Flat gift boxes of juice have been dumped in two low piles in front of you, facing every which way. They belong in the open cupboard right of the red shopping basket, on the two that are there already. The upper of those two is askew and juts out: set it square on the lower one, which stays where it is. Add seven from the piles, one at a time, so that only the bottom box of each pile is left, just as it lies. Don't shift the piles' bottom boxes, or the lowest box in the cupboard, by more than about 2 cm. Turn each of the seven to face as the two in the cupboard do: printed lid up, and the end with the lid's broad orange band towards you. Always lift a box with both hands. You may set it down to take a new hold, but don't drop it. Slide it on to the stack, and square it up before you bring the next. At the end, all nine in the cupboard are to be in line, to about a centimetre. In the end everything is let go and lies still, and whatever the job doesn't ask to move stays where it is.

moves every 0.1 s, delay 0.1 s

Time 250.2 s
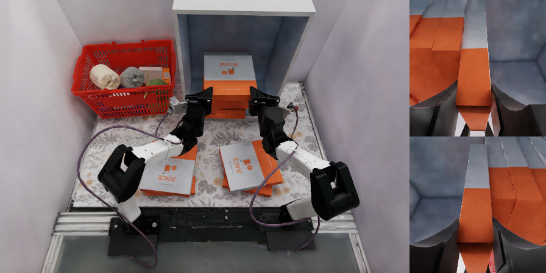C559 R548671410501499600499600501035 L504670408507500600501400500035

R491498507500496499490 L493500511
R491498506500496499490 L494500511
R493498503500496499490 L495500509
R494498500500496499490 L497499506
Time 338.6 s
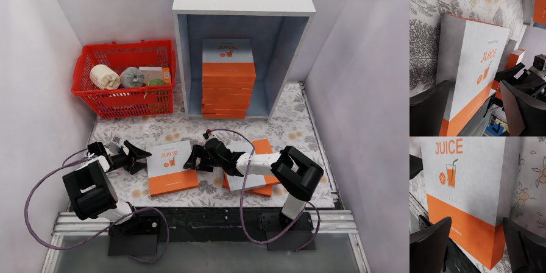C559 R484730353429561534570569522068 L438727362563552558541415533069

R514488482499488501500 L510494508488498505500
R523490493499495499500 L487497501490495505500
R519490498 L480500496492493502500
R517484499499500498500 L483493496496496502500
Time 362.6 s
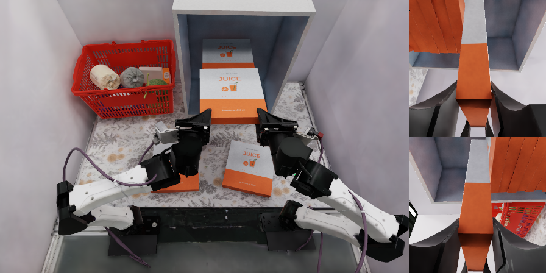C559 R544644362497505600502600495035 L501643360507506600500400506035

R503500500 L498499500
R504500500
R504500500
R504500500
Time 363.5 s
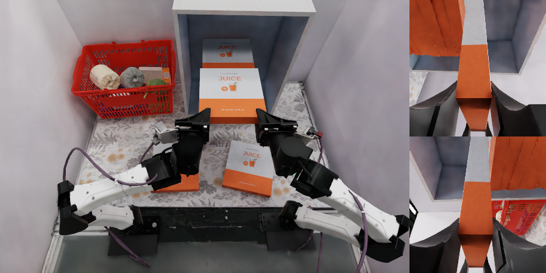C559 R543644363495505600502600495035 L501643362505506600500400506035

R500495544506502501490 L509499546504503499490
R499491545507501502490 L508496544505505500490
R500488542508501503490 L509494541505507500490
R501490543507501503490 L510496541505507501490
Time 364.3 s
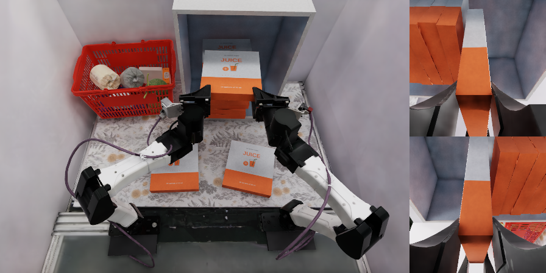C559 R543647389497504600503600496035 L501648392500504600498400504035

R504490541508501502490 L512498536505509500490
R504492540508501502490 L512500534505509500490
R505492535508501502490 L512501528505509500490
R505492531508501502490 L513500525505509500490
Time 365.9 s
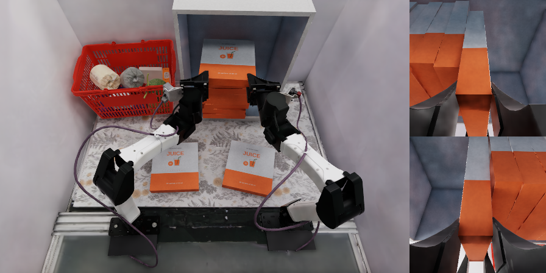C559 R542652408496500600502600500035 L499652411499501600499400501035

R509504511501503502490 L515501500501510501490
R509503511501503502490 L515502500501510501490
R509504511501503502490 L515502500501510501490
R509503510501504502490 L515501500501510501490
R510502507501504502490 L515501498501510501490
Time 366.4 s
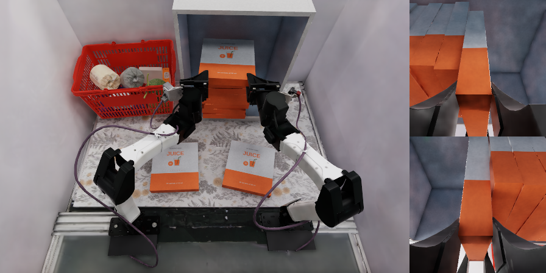C559 R541653410495500600501600500035 L499652412499500600499400500035

R510501505500504502490 L516500496501510501490
R510501504500504501490 L516500495501510500490
R510501504500504501490 L516500495501510500490
R509501503500504501490 L516500495501509500490
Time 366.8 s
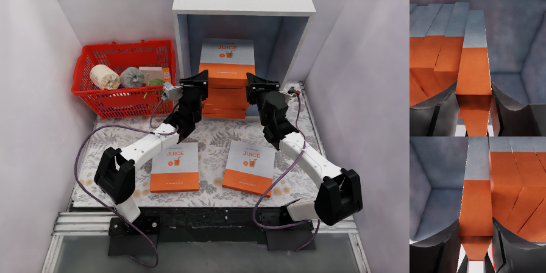C559 R541653410495499600501600501035 L499652413500500600500400500035

R509501503500504501490 L516500495501509500490
R509501503500505501490 L515500495501509500490
R509501503500505501490 L515500495501509500490
R509501503500504501490 L516500495501509500490
R509501503500504501490 L515500495501509500490
R509501503500504501490 L515500495501509500490
R508501502500504501490 L515500495500509500490
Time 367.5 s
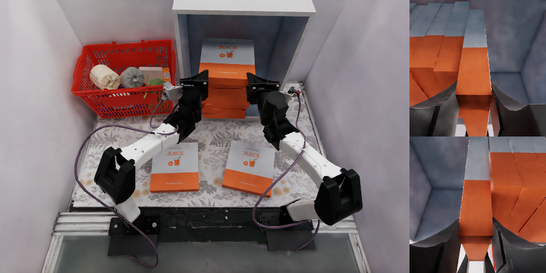C559 R542653410495499600501600501035 L499652413501500600500400500035

R508501502500504501490 L514500494500508500490
R507501502500504501490 L513500494500507500490
R507501502500504501490 L512500494500507500490
R506501502500504501490 L511500494500506500490
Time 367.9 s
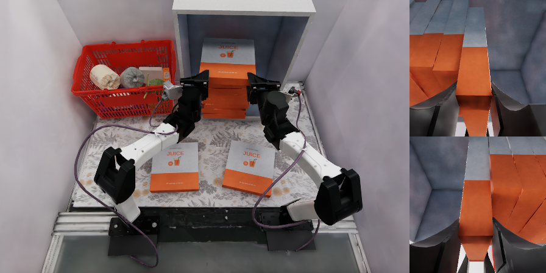C559 R543653411496499600501600501035 L500652413503500600500400500035

R505501501500503501490 L510501495500505500490
R504501501500503501490 L509500495500504500490
R503501501 L507501495500503500490
L506501496
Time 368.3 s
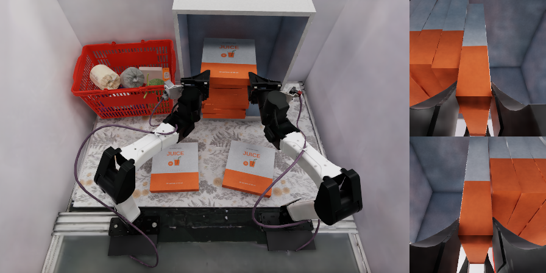C559 R544653411498499600501600501035 L501652413506500600500400500035

L505501496
L503500496
L502500497
R497501499 L501500498
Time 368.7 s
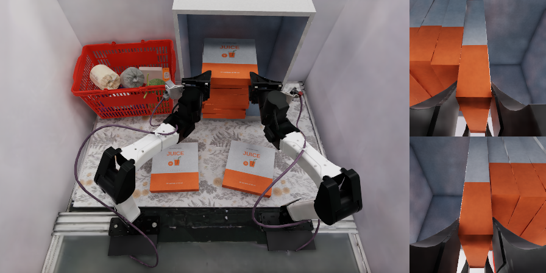C559 R545653411500499600500600501035 L502653412507499600500400500035

R496500499
R496500499
R496500499
R496500499500498500540 L499500499500500500540
R497500499500498500540 L499500499500499500540
R496500499500498500540 L499500499500499501540
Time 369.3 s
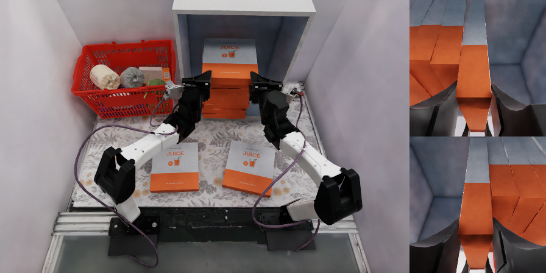C559 R550651413508498600498600503070 L501651412507498600497400498071

R480505495498491497515 L501506501498500503515
R472509494497488496511 L503513503497501504511
R473509494496488496507 L504515503496501504506
R479509496496490496500 L504514503496501504500
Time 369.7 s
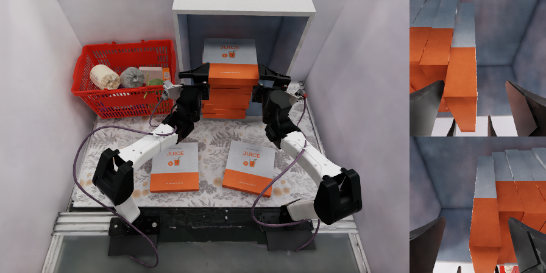C559 R550650412509496600497600504084 L500649411506496600496400496085

R485509497496492496500 L504514503496501504500
R491507498497494496500 L503513503497500504500
R496510500493496497500 L503516504493500503500
R500514501489498497500 L504520504489501502500
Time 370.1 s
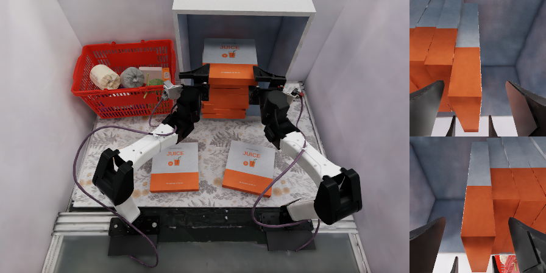C559 R546653412501500600500600500084 L500651411506499600498400499085

R503514489490501498500 L502520492489500502500
R506508480494503499500 L500512481492499500500
R507500479498504501500 L499502479496499499500
R507497475500504502500 L497494474500499497500
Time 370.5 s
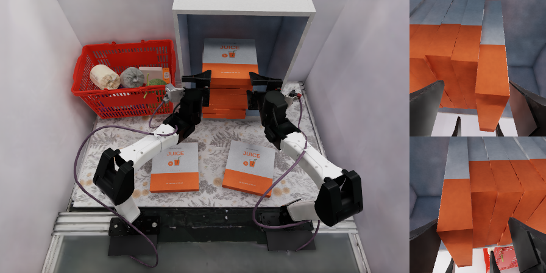C559 R544659408499510599504599490084 L502659409506510599502400510085

R509498478500505502500 L494490475501498496500
R509502481500505502500 L493489478502498496500
R507491484503504503500 L493482481504499496500
R505480486506503504500 L491477484505500497500
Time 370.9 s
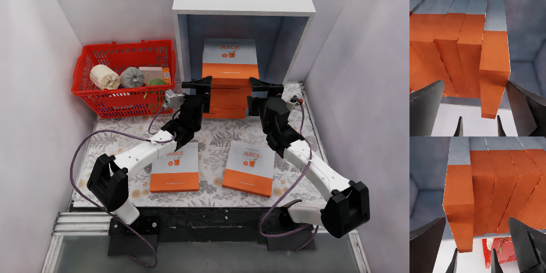C559 R544658402498510600504599490084 L502658403507510599502401510085

R505480491505503504500 L491478489505500497500
R506485494504504504500 L493481492505500497500
R508489498503504503500 L496486495504499498500
R508492499502504503500 L497490496503500498500
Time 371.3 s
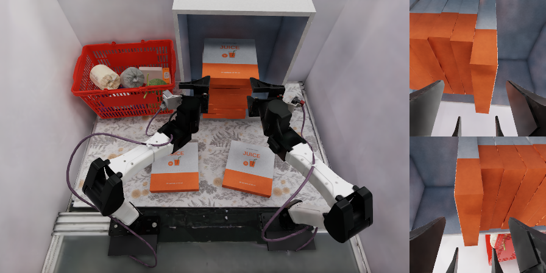C559 R543655400498507600503600493084 L500655401507508599501400508085

R507492499502504503500 L497489497503500498500
R507492499502504503500 L498489497503499498500
R507492499502504503500 L498488497503499498500
R505492499502503503500 L498489497503500498500
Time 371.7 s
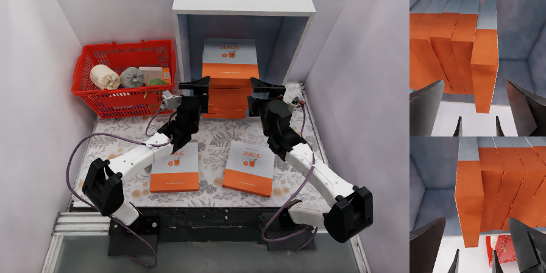C559 R544655400499507600503600493084 L500655401507508599501400508085

R503494499502501502500 L498492498
R501496500 L499495499
R499497500
R499498500 L501503501
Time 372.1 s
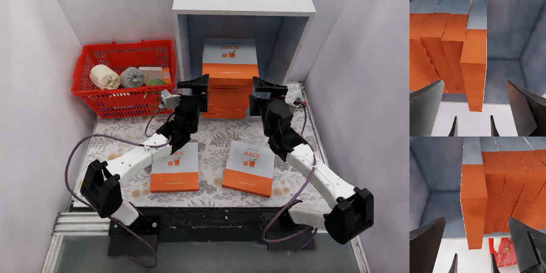C559 R545654399501506600501600494084 L500652400507505600498400505085

R499498500 L501503501
R499498500 L501504501
L501503501
L501503501
L501503501
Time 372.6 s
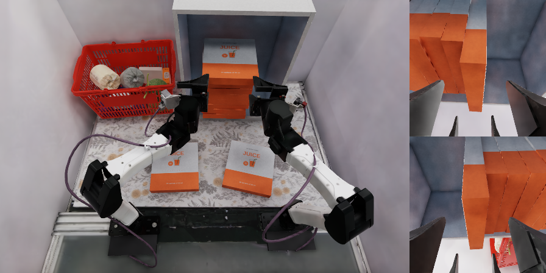C559 R545653399501505600500600495084 L500652400507504600498400505085

L501503501
L501503501
L500503501
R500501500500500500460 L500503501499500501460
R500501501500500500460 L500503501499500501460
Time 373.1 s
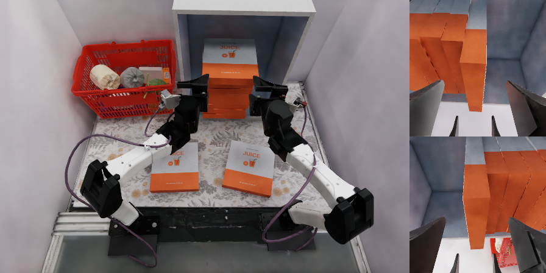C559 R545653399501505600500600495079 L500652400507504600498400505079

R500501501500500500460 L501503500499500501460
R500502500499500500470 L501503501499500501470
R500502500499500499474 L500503501499499501474
R500502501499500499486 L500503501499499501487
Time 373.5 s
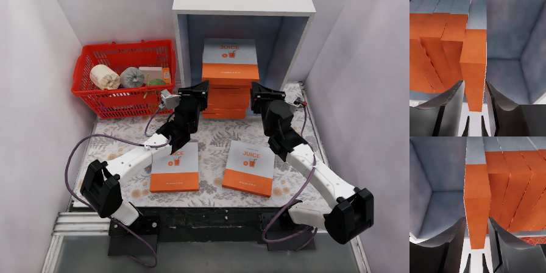C559 R545653399501504600500600496017 L500652400507505600498400505017

R500502501 L500503501
L500502501
hold
hold
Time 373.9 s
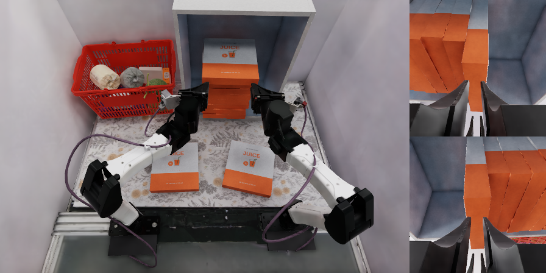C559 R545653399501504600500600496016 L500653400507506600499400506017

R501495511502500501500 L503494511503501498500
R501488522505499502500 L505487522505501496500
R500488529505498501500 L505486529506501496500
R499488531505498501500 L502480530506501496500
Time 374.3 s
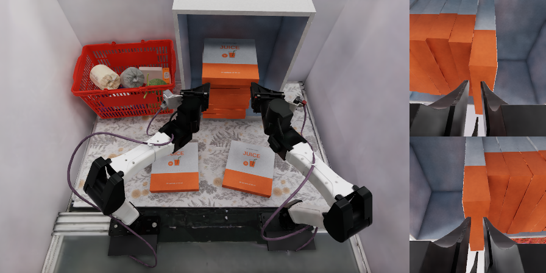C559 R546653404501504600500600496016 L501656404506507600501400507017

R496487526505497500500 L498481526505501496500
R496489523504497499500 L497484522504501497500
R496491521503497499500 L497488519503501498500
R497493514502498499500 L498490513
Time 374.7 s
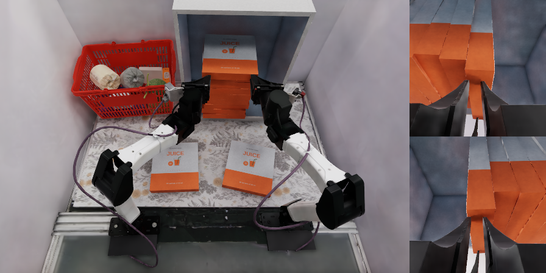C559 R546651410499502600499600498016 L501654411506505600500400505017

R497498511 L498491510502500499500
R497501508500500499500 L498492507
R498503509499500499500 L497494508501499499500
R499505510 L496495508
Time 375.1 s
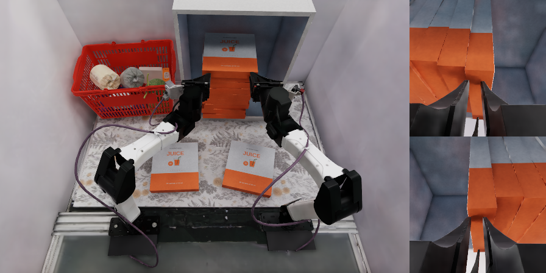C559 R545651412498502600499600498016 L501654413506505600500400505017

R499508510497500499500 L495496508500499499500
R499510510497500499500 L495497508
R499509509497501499500 L495496507
R499509508497501499500 L495495506
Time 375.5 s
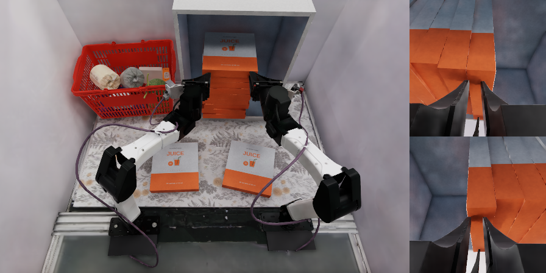C559 R545652413497503600499600497016 L501655414505505600500400505017

R500508507497501499500 L496495505
R500508506497501499500 L496494505
R500508506497501499500 L496494505
R500507506 L496494504
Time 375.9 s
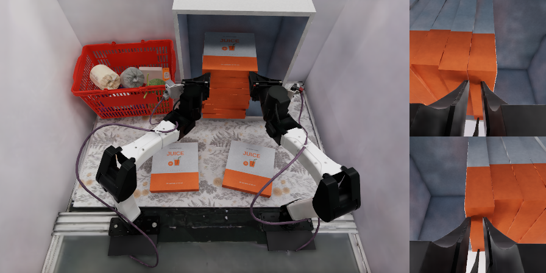C559 R545652414497503600500600497016 L501655414505506600500400506017

R500505505 L497495502
R501504503 L498495501
R501505502 L499496501
R501504501 L499496501
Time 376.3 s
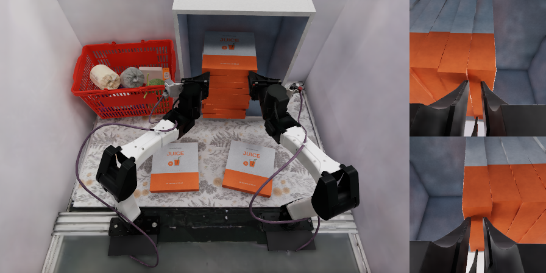C559 R544653415497505600500600495016 L500655415506506600500400506017

R501503501 L499495500
R501502500 L499496500
L499496500
L499496500
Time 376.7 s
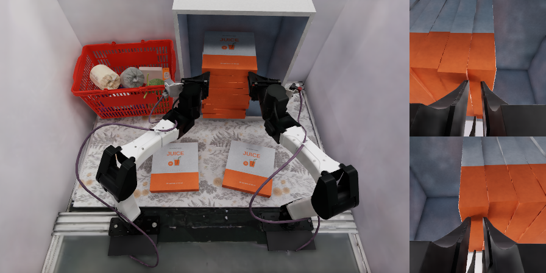C559 R544654415498506600500600494016 L500655415506506600500400506017

L500496500
R501498500 L500496500
R501498500 L499496500
L499496500
R501498500 L499496500
R501498500 L500496500
L500496500
R501504490498501499500 L498496490500498500500
R502510480496502498500 L497496480
R502509469495502498500 L497495469
R502505461497501499500 L497494459
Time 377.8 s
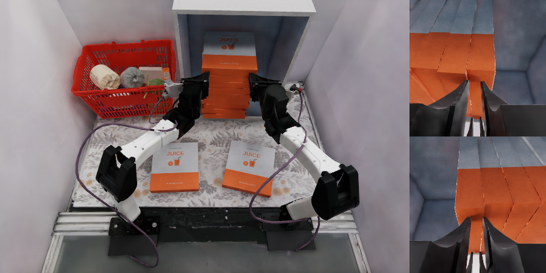C559 R546657413501509600502600491016 L499653414503505600498400505017

R499497454 L499497451499500500500
R499496456 L501502452
R499501461 L501510458496500502500
R498504473 L501515470496500503500
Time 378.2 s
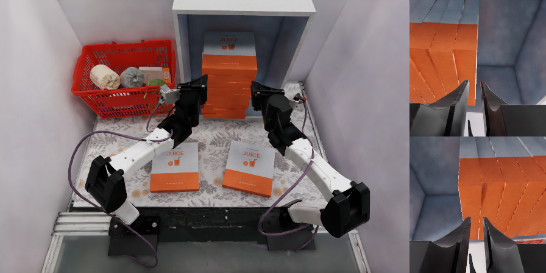C559 R546654401501508600502600492016 L498647402503502600495400502017

R497504479499498501500 L502517476495501504500
R496502482 L503519479495501505500
R495500482500497501500 L504518479495502506500
R495497482501497502500 L504517479495502506500
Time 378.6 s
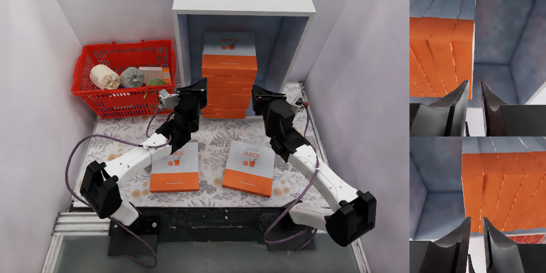C559 R546653397502508600502600492016 L498647399502501600493400501017

R496497483502497502500 L504518480495502506500
R496499485501497501500 L503519482495502507500
R495501485501497501500 L504521482494503508500
R495499486501497501500 L504522482494503508500
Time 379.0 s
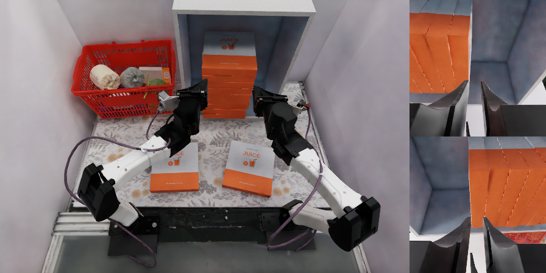C559 R546651394501506600501600494016 L498645396502500600492400500017

R495501487501497501500 L504522483494503508500
R496502489 L504523485494503508500
R496504491 L505524488494502508500
R496505493 L504526489494502509500
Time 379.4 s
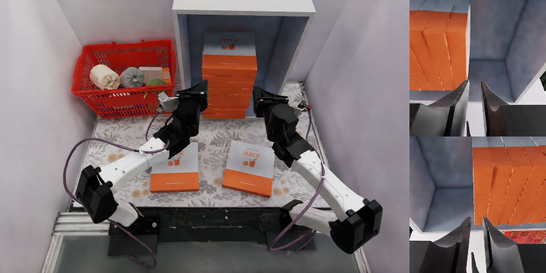C559 R546649393501505600501600495016 L498644394503500600492400500017

R495505493 L505526489494502509500
R495505493 L505526490494502509500
R496504494 L504521491495502508500
R497501496 L501513495496501506500
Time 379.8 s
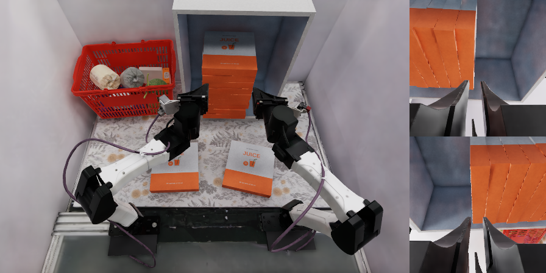C559 R545651392500506600501600494016 L499648392504503600495400503017

R498500498 L499506497498501503500
R498499499
R498500500
hold
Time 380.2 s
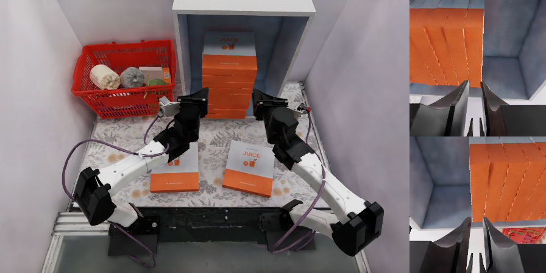C559 R545651391500505600501600495016 L499650391504505600499400505017

hold
hold
R499499500500500500540 L501500501500500500540
R500499500500500500540 L501500501500500500540
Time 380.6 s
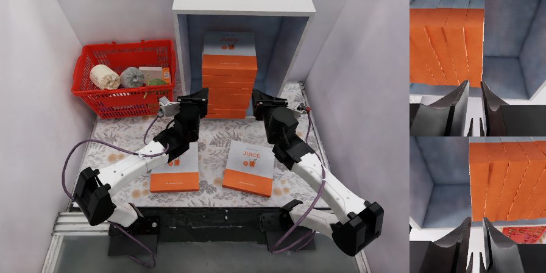C559 R545651391499506600501600494026 L499650391504505600499400506028

R500499500500500500540 L500500501500500500540
R500499500500500500531 L500500501500500500531
R500499500500500500527 L500500501500500500526
R500499500500500500514 L501500501500500500513
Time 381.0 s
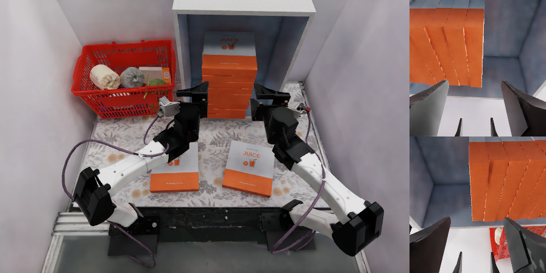C559 R545651391499506600501600494084 L499650391504505600499400506084

hold
hold
hold
hold
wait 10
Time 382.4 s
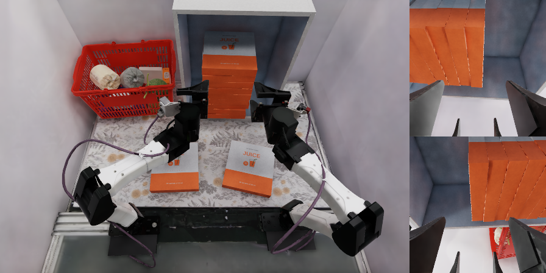C559 R545651391499506600501600494084 L499651391504506600500400506085

L500498500
L500498500
L500498500
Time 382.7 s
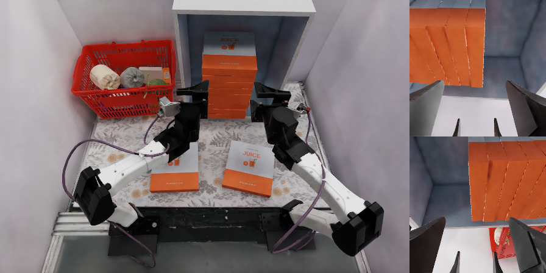C559 R545651391499506600501600494084 L499651391504506600500400506085

done
